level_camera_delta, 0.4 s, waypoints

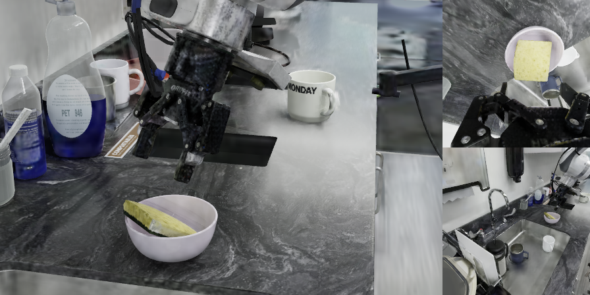R -77 331 740, -36 90 -27, 61 1 -79, 88. Camera 448, 0 38 93, 100 0 0

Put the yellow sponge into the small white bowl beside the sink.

R512488501500501498500
